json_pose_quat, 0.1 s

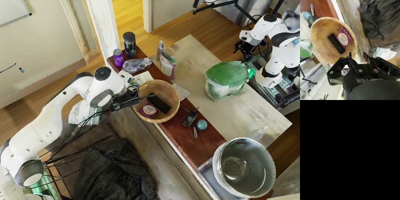R 741 82 516, 31 1 -95, -88 39 -28, 50. Camera 493 -443 1498, 30 41 -86, 81 -59 0
{"arm": {"position": [0.741, 0.082, 0.516], "rotation": [0.131, -0.547, 0.822, -0.083], "gripper": 0.050}}

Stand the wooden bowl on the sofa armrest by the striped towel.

{"arm": {"position": [0.743, 0.082, 0.507], "rotation": [0.131, -0.547, 0.823, -0.084]}}
